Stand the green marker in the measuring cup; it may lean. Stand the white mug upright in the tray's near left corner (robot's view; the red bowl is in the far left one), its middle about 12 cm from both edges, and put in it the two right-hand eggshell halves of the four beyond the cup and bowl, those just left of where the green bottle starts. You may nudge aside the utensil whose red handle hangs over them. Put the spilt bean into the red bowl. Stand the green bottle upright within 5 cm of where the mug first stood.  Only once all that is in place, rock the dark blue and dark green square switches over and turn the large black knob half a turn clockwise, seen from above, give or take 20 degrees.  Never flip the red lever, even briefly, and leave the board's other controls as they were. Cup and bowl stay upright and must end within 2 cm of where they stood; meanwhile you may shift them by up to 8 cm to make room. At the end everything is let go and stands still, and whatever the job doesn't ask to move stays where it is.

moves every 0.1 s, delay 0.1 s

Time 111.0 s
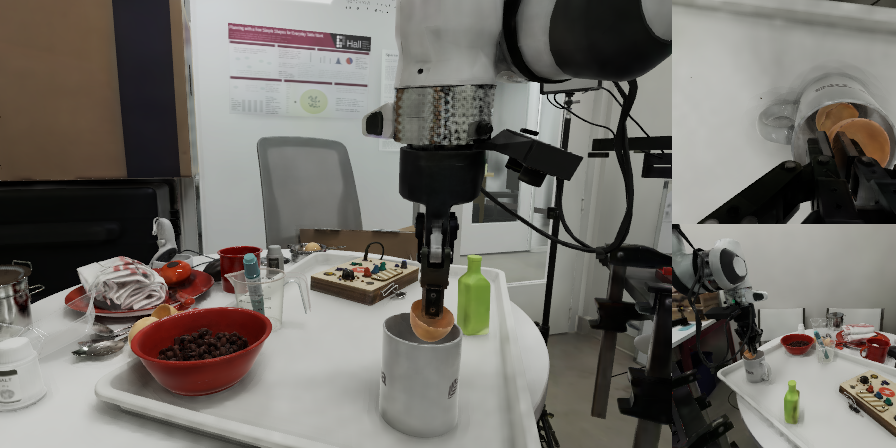C509 R524541348503599512476512404005e583380339

R490526501
R491521501
R492516502
R492511502
R492508502
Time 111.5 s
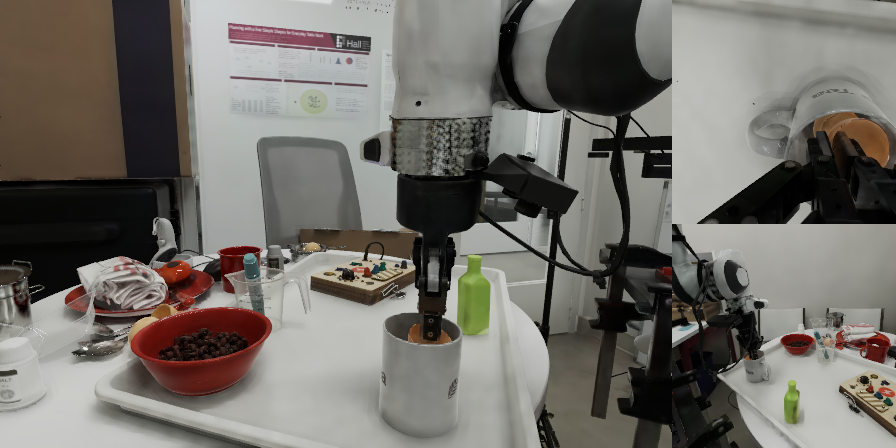C509 R524546348503599512476512404005e577384338

R492507502
R494506502
R496505501
R499504501
hold
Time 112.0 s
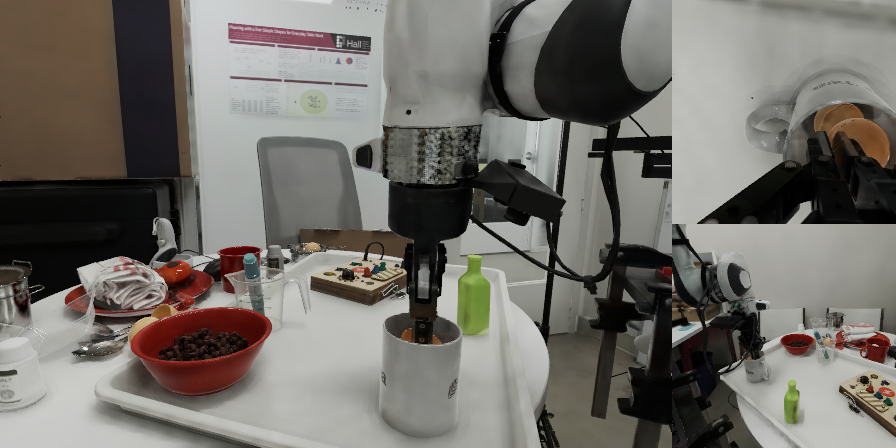C509 R522548348503599512476512404005e575386338

hold
R501498500
R501498500
R501498500
R501498500
R501498500
R501498500
R501498500
R501498500
R501498500500500500514
R501498500500500500511
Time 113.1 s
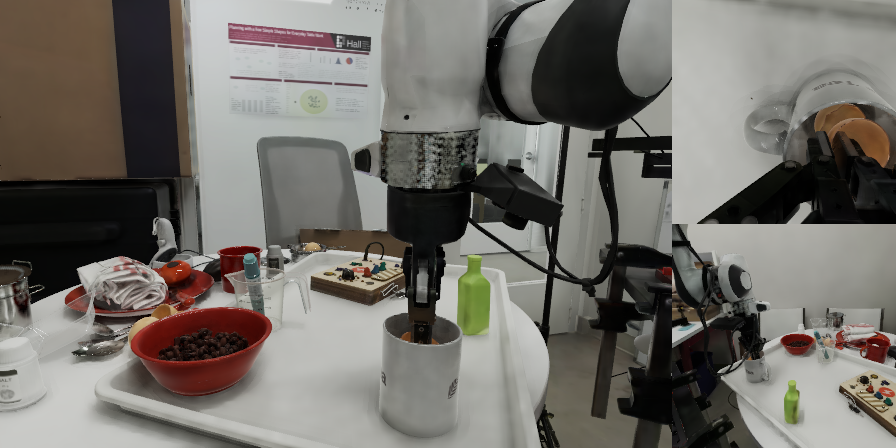C509 R522549348503599512476513404005e575387338

R501498500500500500510
R501498500
R502498500
R502499500
R502500500
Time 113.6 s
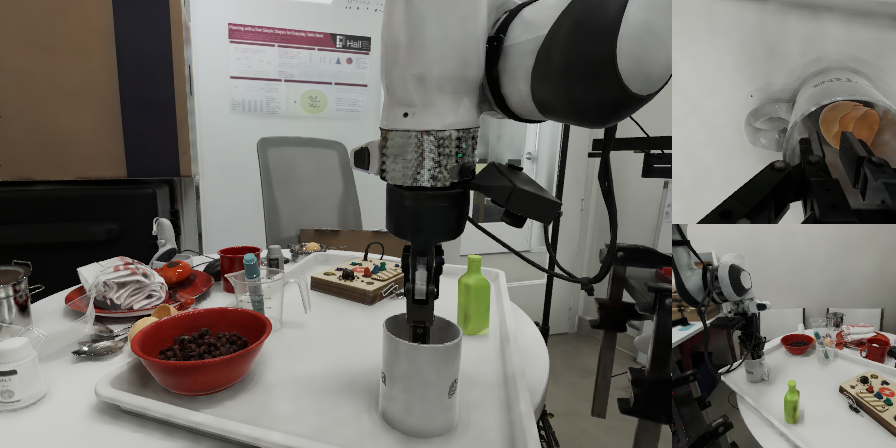C509 R521548348503599512476513404015e575386338

R503500500
R503500500
R502500500
hold
R500484500
R500468500
R500456500
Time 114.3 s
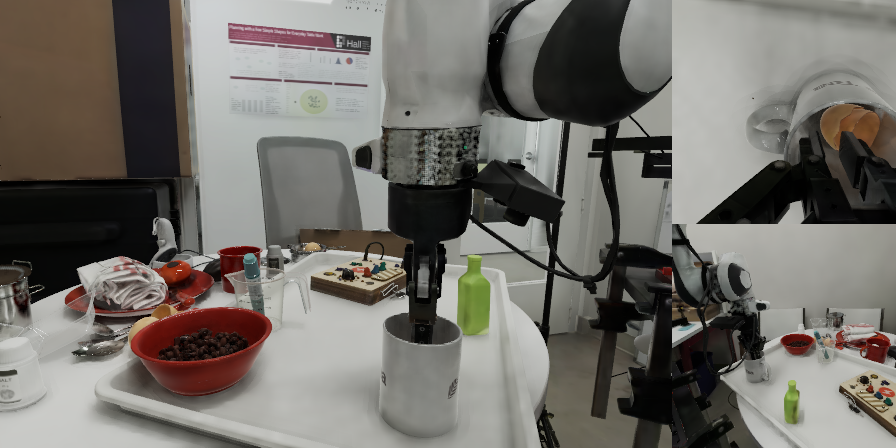C509 R522547348503599513476513404015e576385338

R500450500
R500460510498496499500
R500473520497493497500
R496489542497486495500
R491501560497481493500
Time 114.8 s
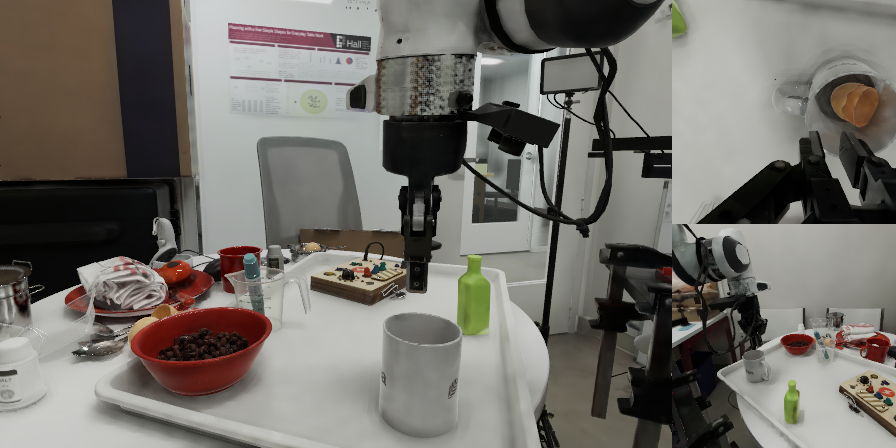C509 R521533353503599515480515403015e587378340

R484509574497476491500
R477513580497474490500
R473518581497473490500
R470521581497472490500
R469523581497471489500
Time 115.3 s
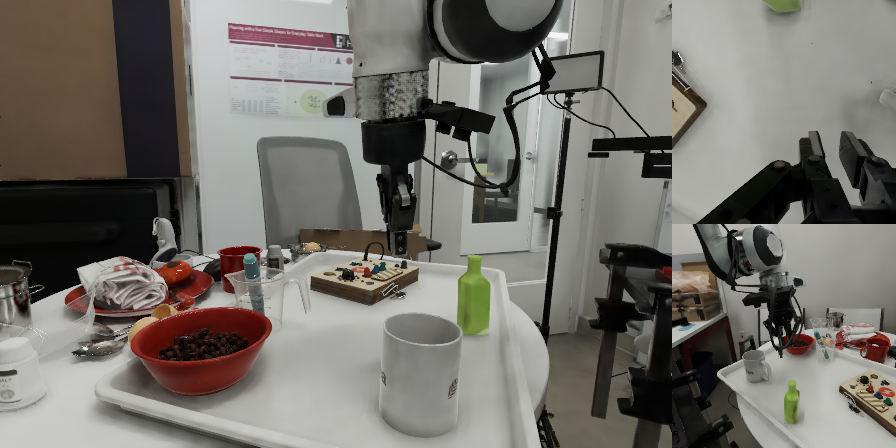C509 R519531382510598517509516402015e586380350

R469524582497471489500
R468524584497471490500
R468525585497471490500
R468525586497471490500
R467526587497470490500
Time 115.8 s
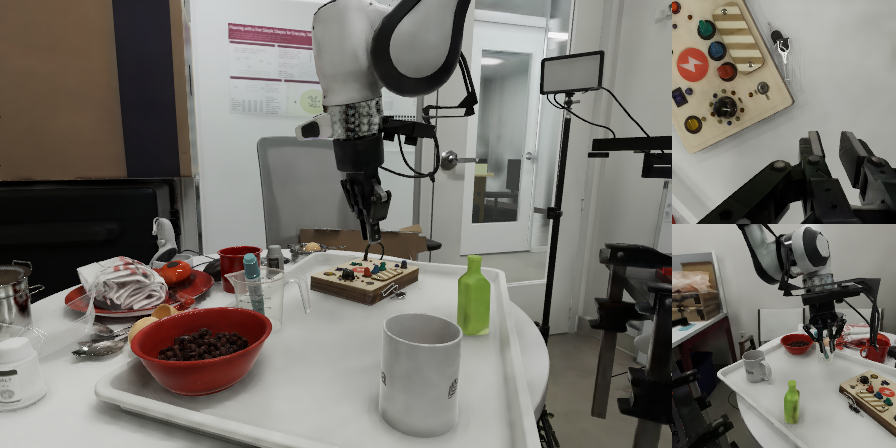C509 R513534414517596521543512411015e579390363

R467526583497471491500
R468526580497473491500
R471527568496475492500
R473527557496477493500
R476529544496483495500
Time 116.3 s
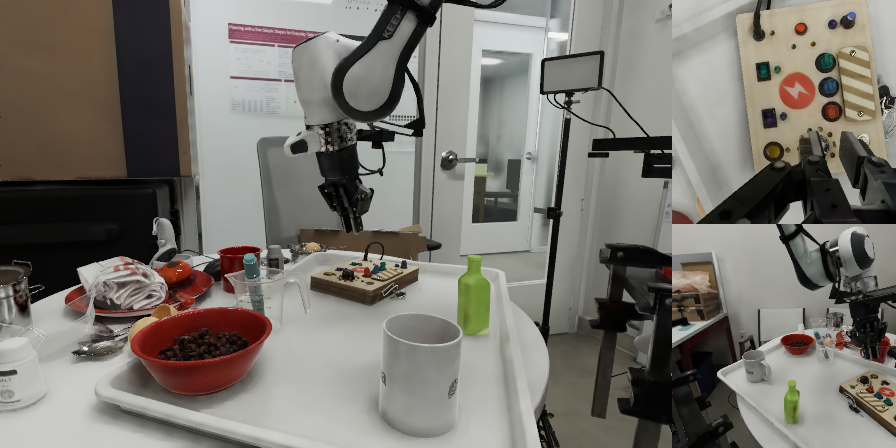C509 R508536443521594527571504429015e574404374

R478529534497488497500
R482532521497492499500
R484534512497495500500
R488530506497496500500
R489524503497497501500
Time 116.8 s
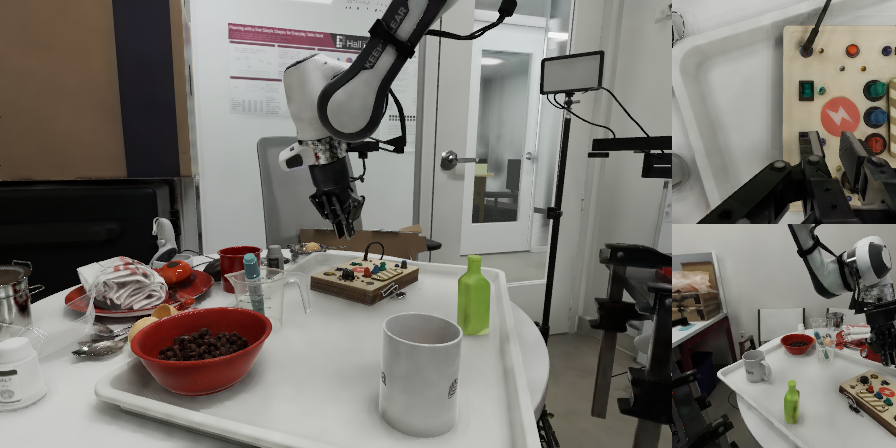C509 R504542453522593529578501437015e571413380

R490519502497497501500
R490515502497497501500
R491514501497497501500
R492514501497497501500
R493514500497498501500
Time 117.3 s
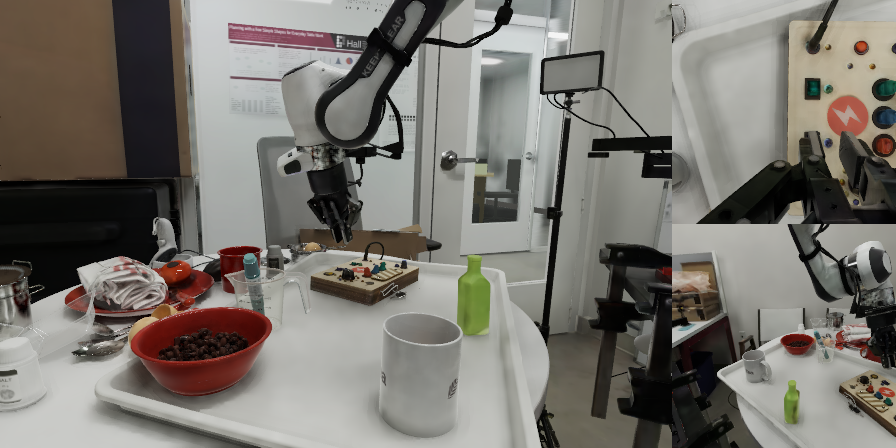C509 R503544454522593529578501438015e570416380

R495511501
R497506501
R498501500
R499498499
R499497498
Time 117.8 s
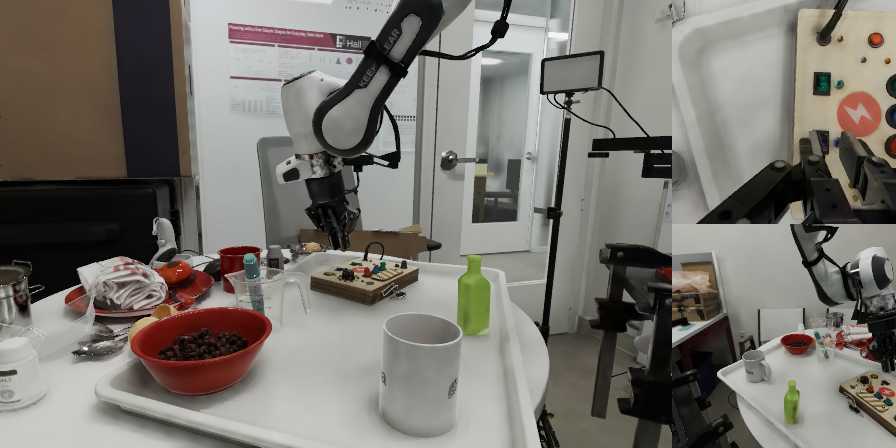C509 R502548455521594528579500439015e570420382

R500498497
R501499497
R502499497
R502499498
R502499498
R502499498
R502498498
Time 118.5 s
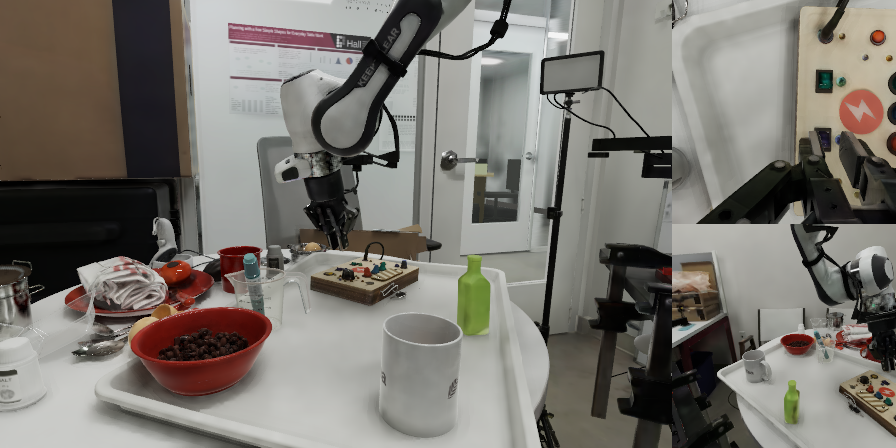C509 R501548455521594527579500439015e570420382

R502498499
R501509498500500499485
R500519497500500499485
R500526497500500500487
R499531499
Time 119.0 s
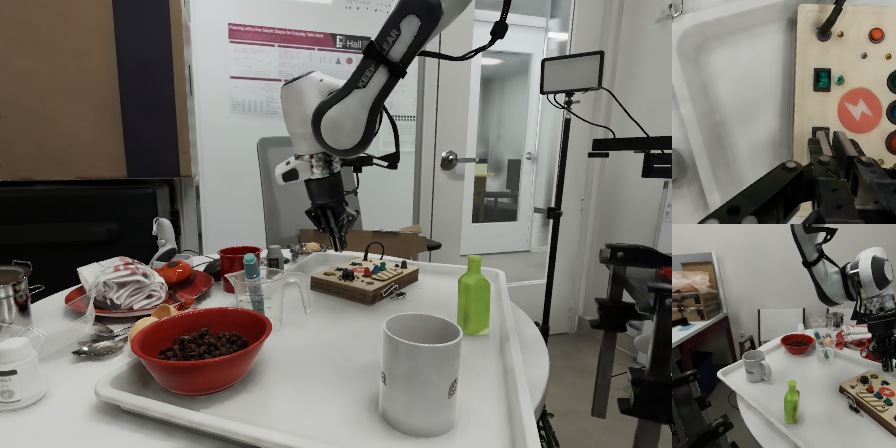C509 R502549454521594527579499439002e570420382

R496527501
R493521504
R491516507502501502500
R491513508503501502500
R491513508503501502500
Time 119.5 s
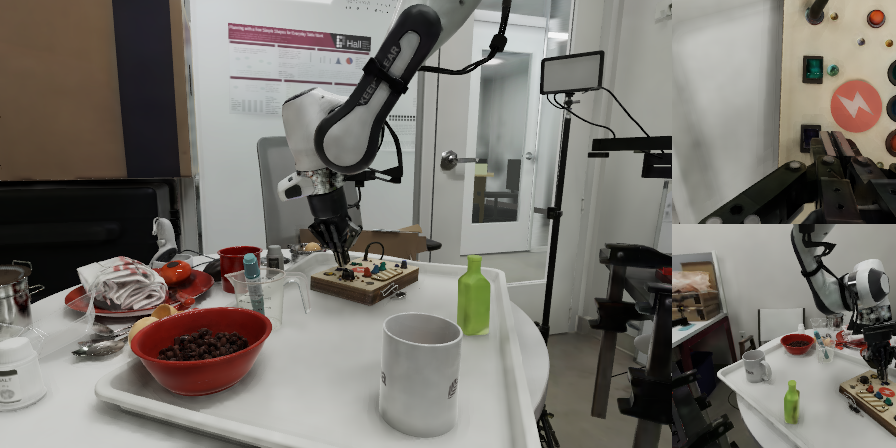C509 R503556452523594525579497439000e569424383

R492514508503501502500
R492514508503501502500
R491514508503501502500
R492501508503501502500
R492488507503501502500
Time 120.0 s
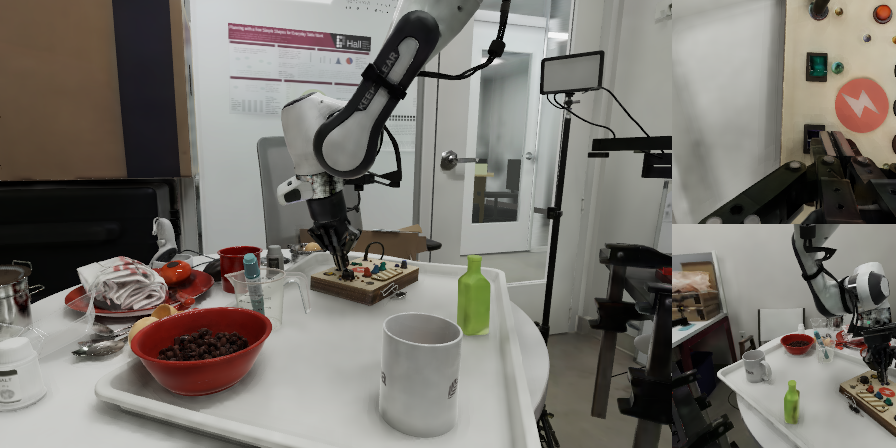C509 R503558452523594525579497439000e568425383

R496482511503501502500
R501478514502501502500
R512484524
R523491531
R526501530
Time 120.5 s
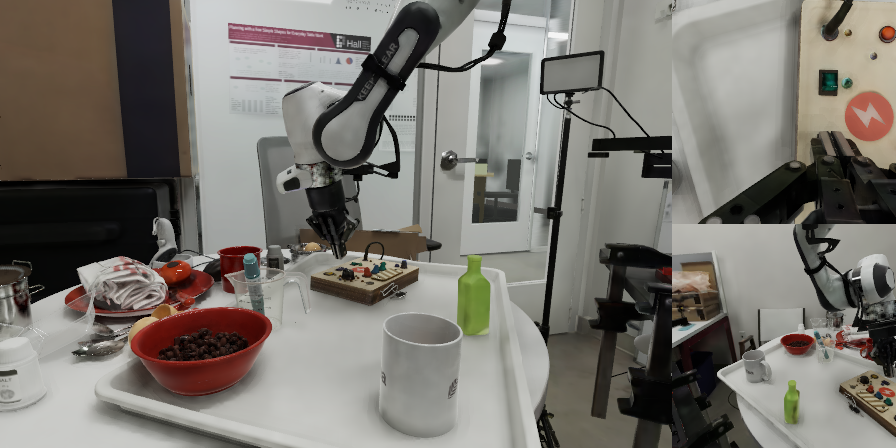C509 R503552457521594527579500439000e570424384

R523508526
R513513515
R504518507
R498519502
R495518502
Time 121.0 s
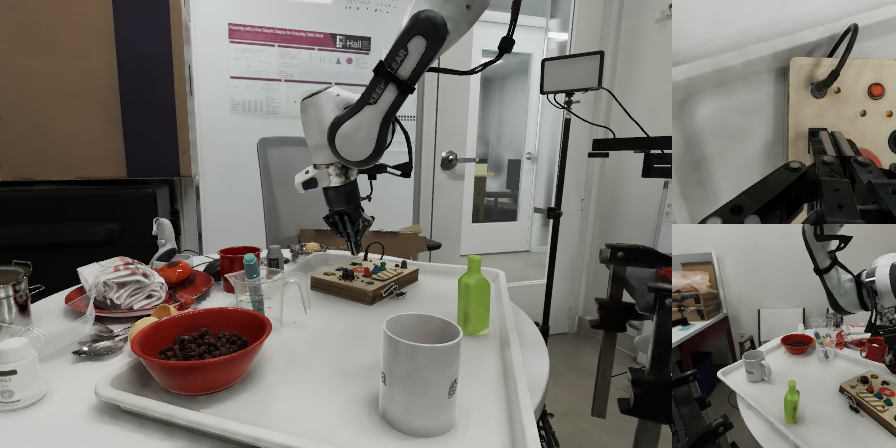C509 R511553464523594525578498438000e573424387

R495516503
R494514505502499502500
R494513506503499502500
R493513507503499502500
R493513508503499502500
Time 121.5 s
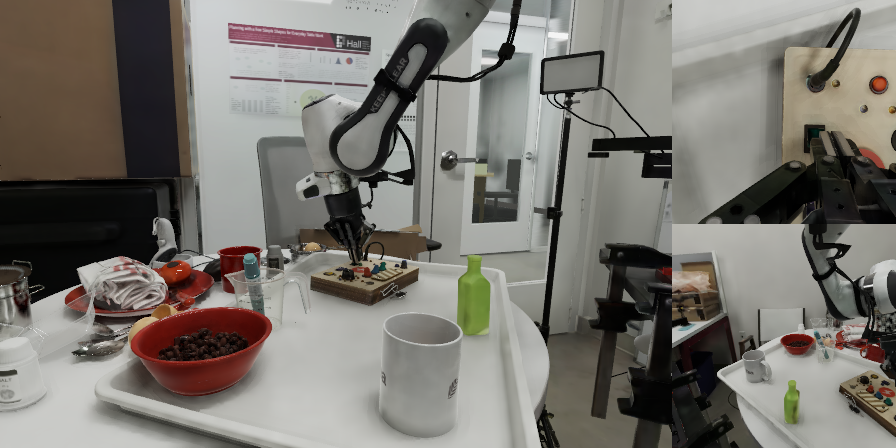C509 R511557462523594524579497438000e572426388

R493513508503499502500
R494501508503499501500
R494488508503499501500
R493478505503499501500
R494469501
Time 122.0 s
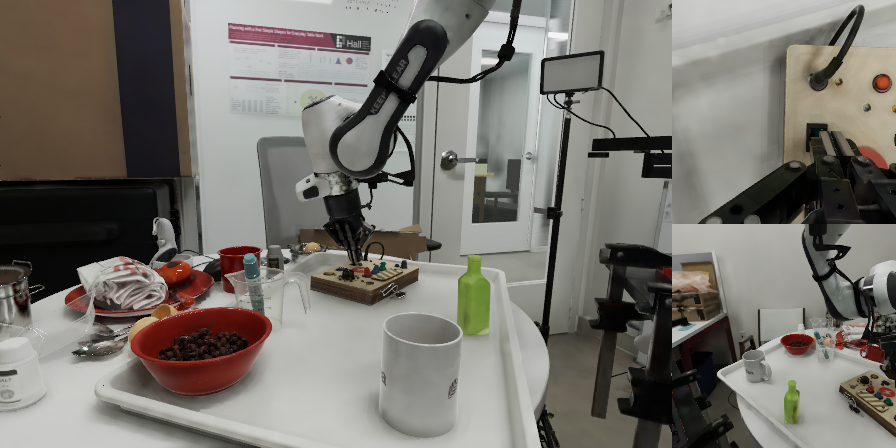C509 R510557463522594525579498438000e572425388

R495470490498499503500
R498475478494500505500
R498484458487500509500
R498491444483500513500
R498495443483500514500
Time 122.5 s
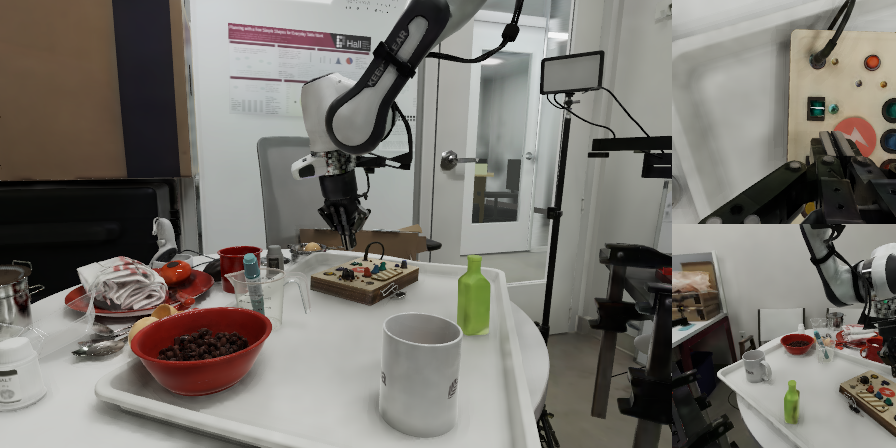C509 R507549457516597519579499438000e575418387

R499496446484499514500
R500496458488499511500
R500496468491499509500
R500496481496500506500
R500497489498500504500
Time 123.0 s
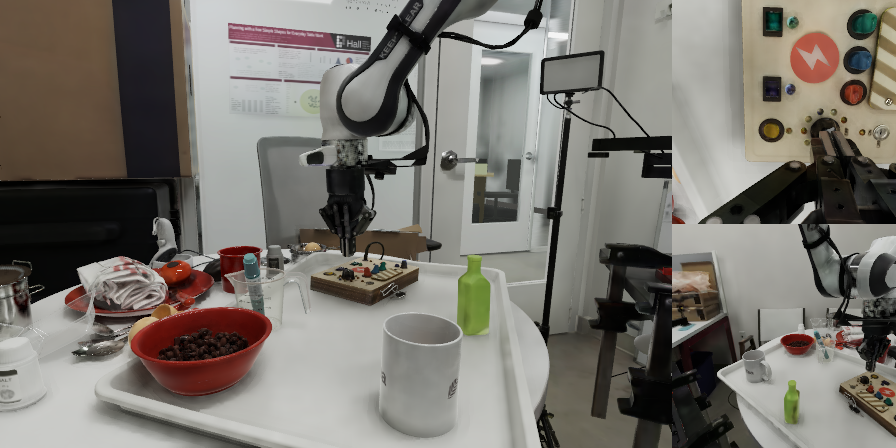C509 R505548441503600501579498439000e582412389

R500497495500500503500
R500498497
R500498499
R500498499
R500498500
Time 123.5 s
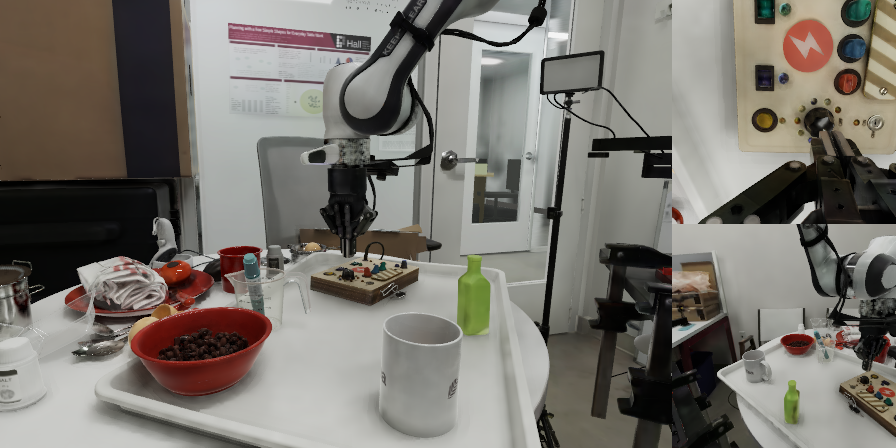C509 R505548439502600500579499439000e583410389

hold
hold
hold
hold
hold
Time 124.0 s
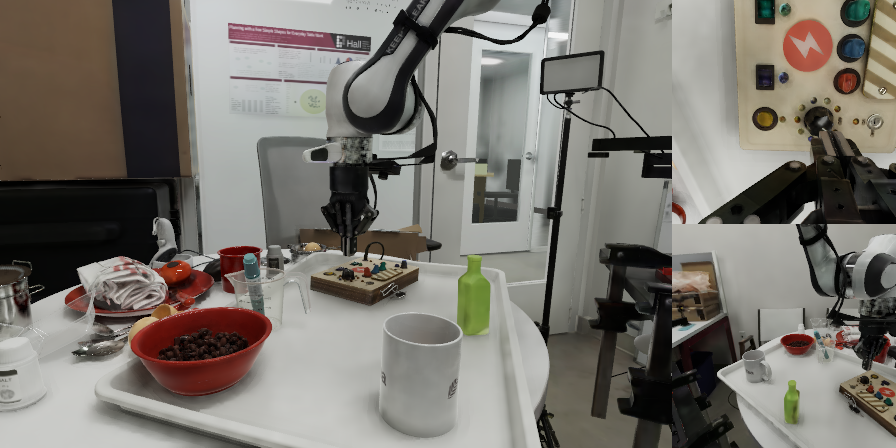C509 R505547439500600500579500439000e584409390

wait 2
R500510500500500500538
R500519500500500500538
R499524500500500500535
R499528502500500500527
R499526504501500500519
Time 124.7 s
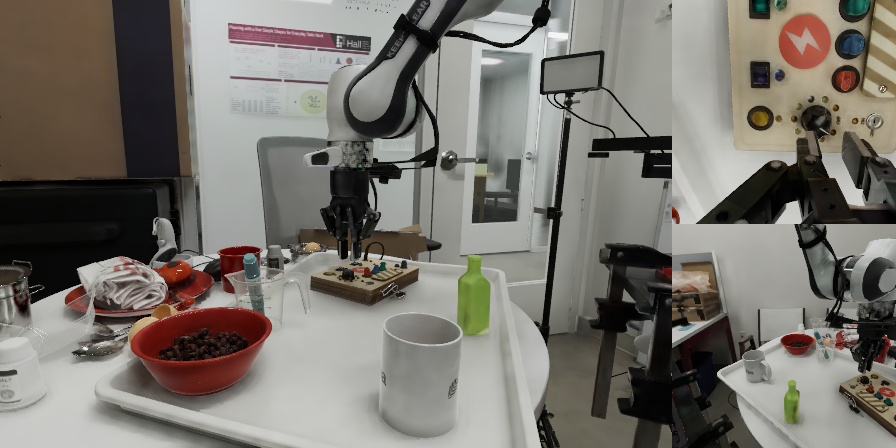C509 R506550437500600499579500439023e584410390

R498524506501500500511
R497517507
R496512508
R495508509
R495507510
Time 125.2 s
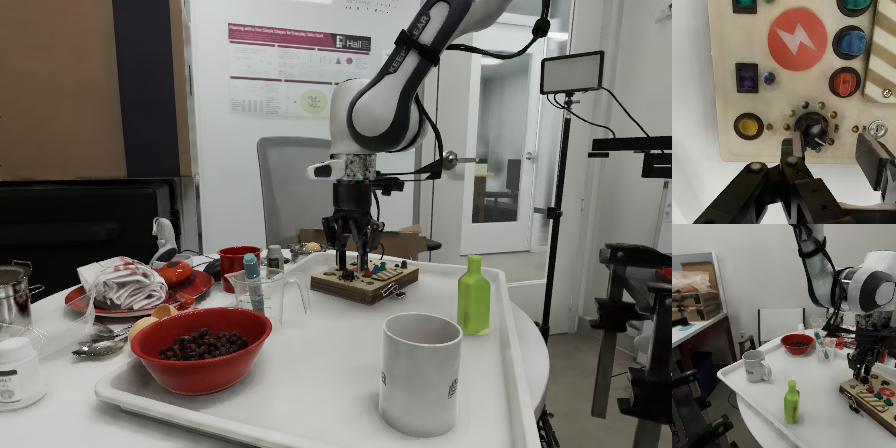C509 R507555436499600498579499438038e583413391

R495507509
R496507508
R497507505
R498504503
R499502501
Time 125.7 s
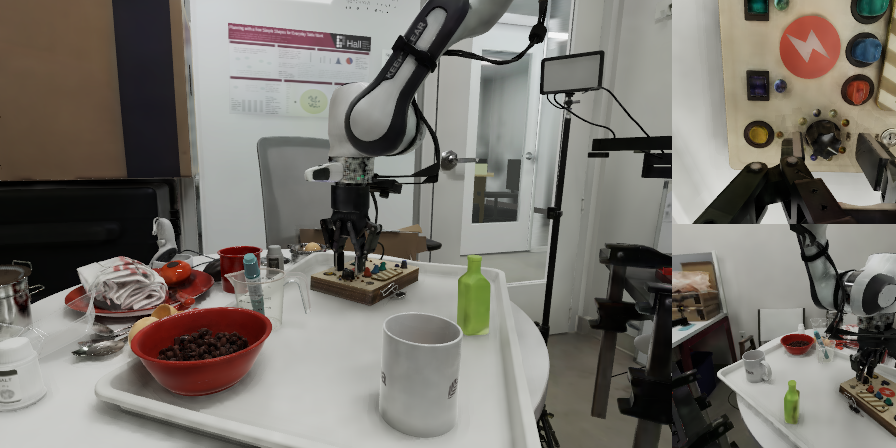C509 R505556438499600499579500439038e582415392

hold
R501498500
R502498500
R502498499
R502498499
R502498499
R502498499
R502498499
R502498499
R502498499
R501498499500501499462
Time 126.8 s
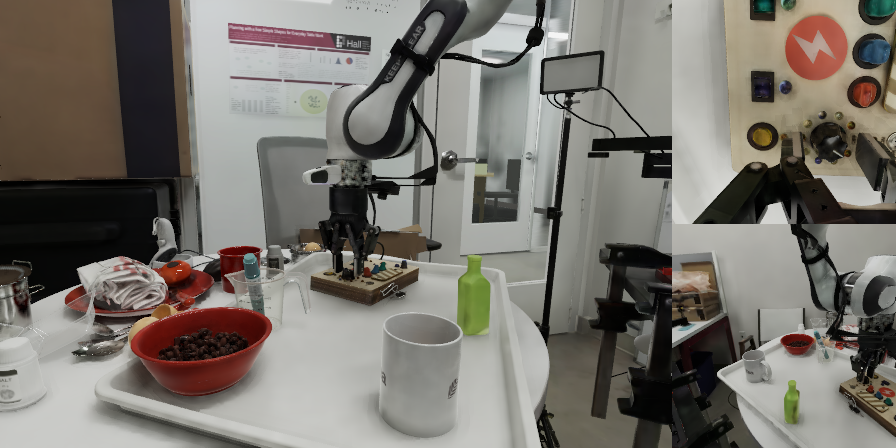C509 R505557439500600500579500439038e581416392

R501498499500501500462
R500498499500500500465
R500498499500500500473
R500499499500500500477
R500499499500500500477
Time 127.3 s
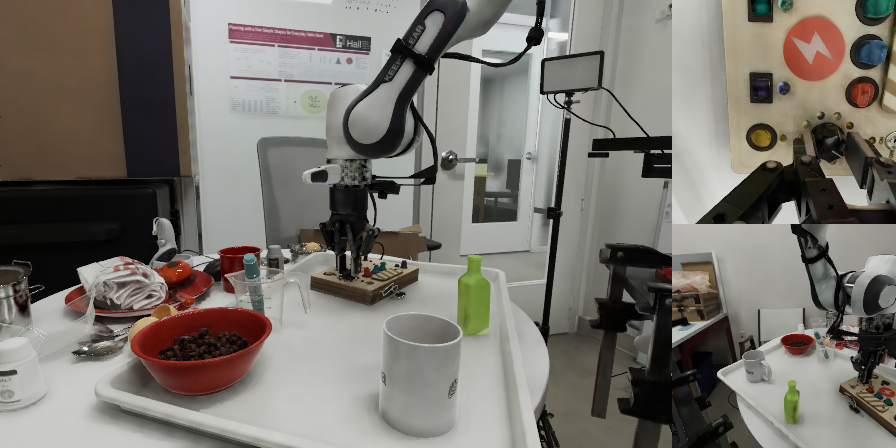C509 R505557439500600500579500438024e581416392

R500499499500500500477
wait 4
R500502500
R499504500
R499507500
R499510500
R499510500
R499510501
R499510500
R499510500
R499510500
R500510500
R499510501
R499510501
R499510501
R499510501
R499510501
R499510501
R499510501
R499510501500503500490
R499511501500507500490
R499511501500511500490
R499511501500514500490
R499511500500520501490
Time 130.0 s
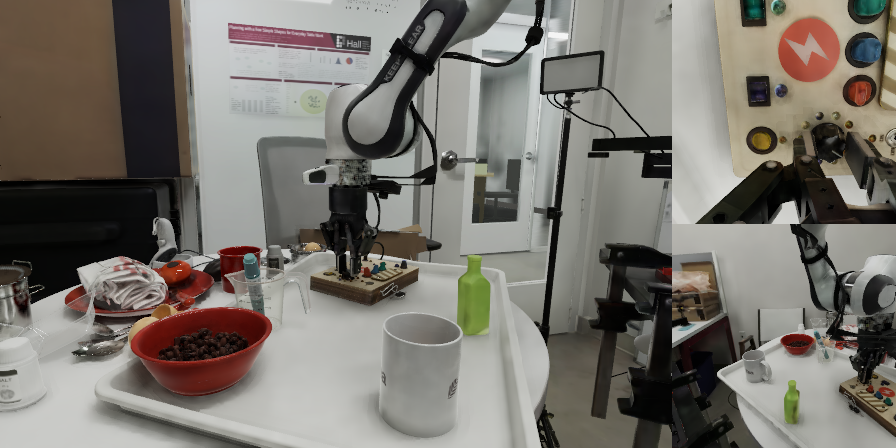C509 R505557439501600501574500433024e581416391

R499511500499524501490
R499511500499528501490
R500511500499529502490
R500511500499530502490
R500511500499530502490
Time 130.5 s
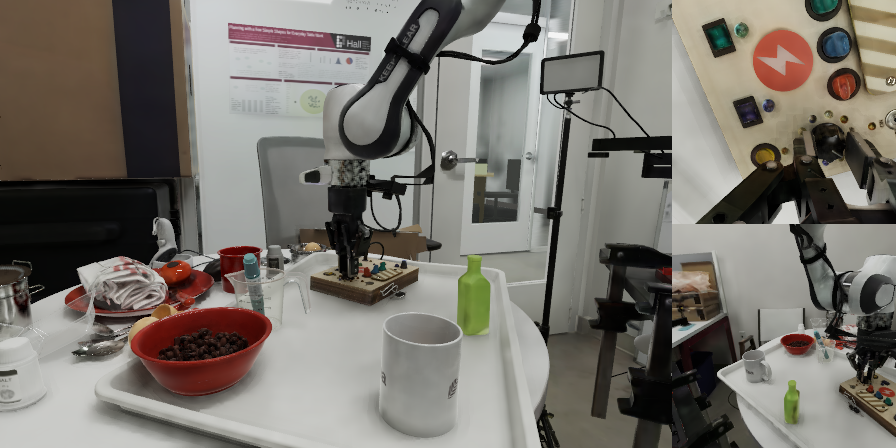C509 R505557439502600501551500414024e579416389

R500511500499530502490
R500511500499530502490
R500511500500530502490
R500511500500530502490
R500511500500530502490
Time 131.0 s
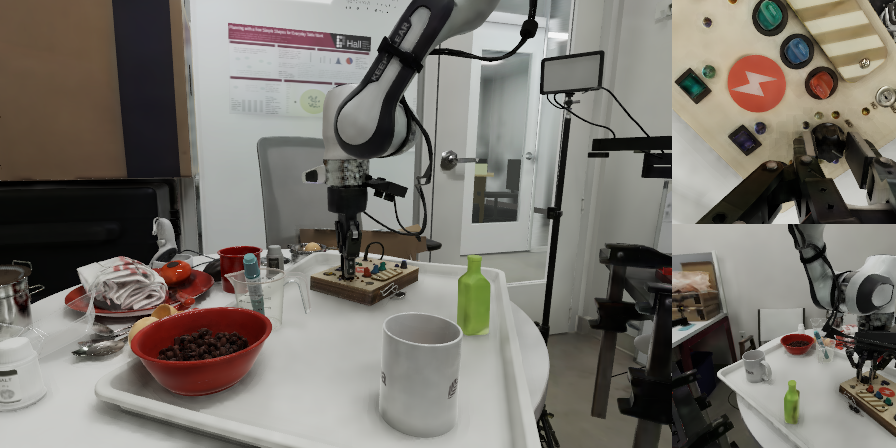C509 R505557439502600500516500401024e576415387

R500511500500530503490
R500511500500530503490
R500511500500530503490
R500511500500530503490
R500511500500530502490
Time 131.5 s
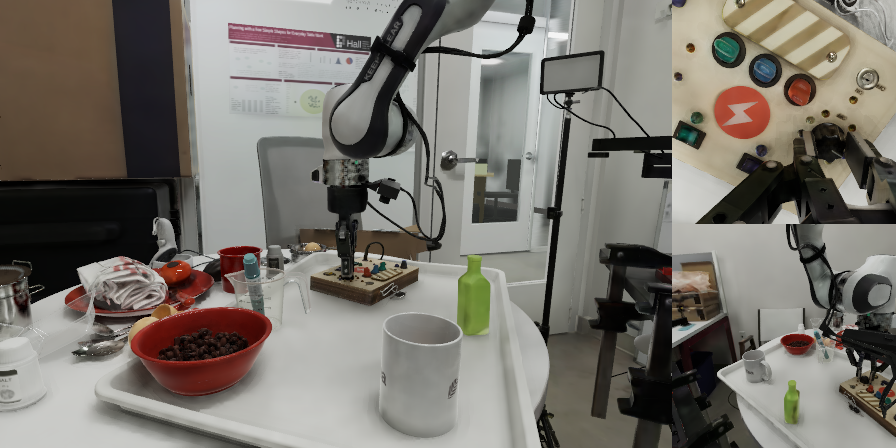C509 R505557439502600500479500402023e574415384

R500511500500530502490
R500511500501530502490
R500511500501530502490
R500511500501530502490
R500511500500530503490
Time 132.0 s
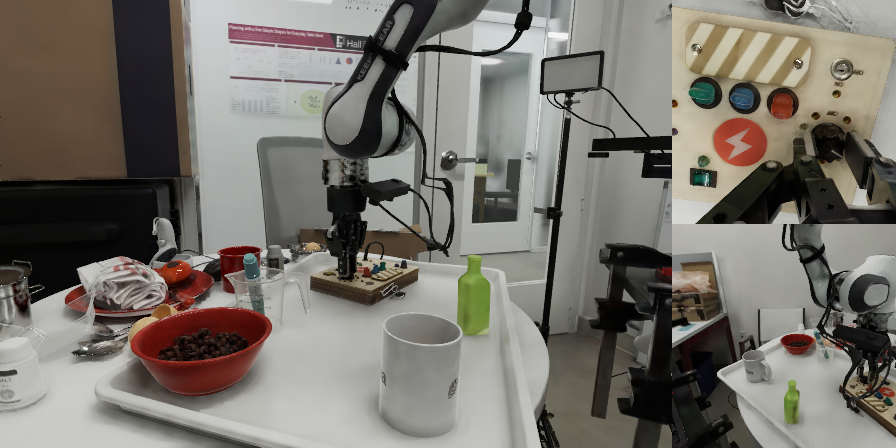C509 R505557439502600500445501417023e571415381

R500511500500530503490
R500511500500530503490
R500511500500530502490
R500511500501530502490
R500511500501530502490
